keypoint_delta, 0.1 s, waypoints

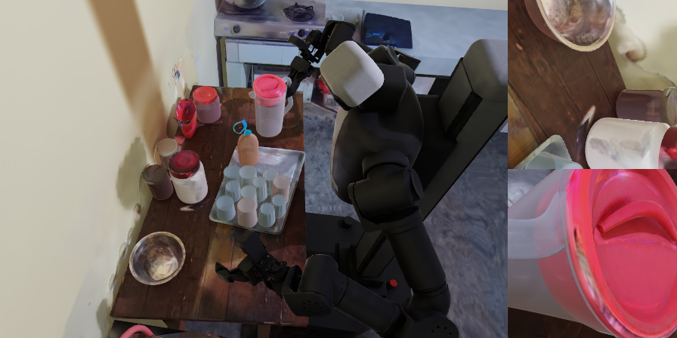R 119 954 1087, -54 68 -49, -54 16 82, 8. L -78 972 422, -60 58 56, 69 0 73, 92. Camera 1150, 0 80 60, 100 0 0

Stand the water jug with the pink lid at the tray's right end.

R496502456516501492521499476 L500500499504499505497500499
